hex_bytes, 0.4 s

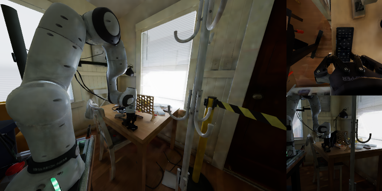R -106 427 653, -5 100 4, 62 0 78, 55. Camera 439, 0 22 98, 100 -2 0

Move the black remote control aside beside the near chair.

8098068047FF8007FE224
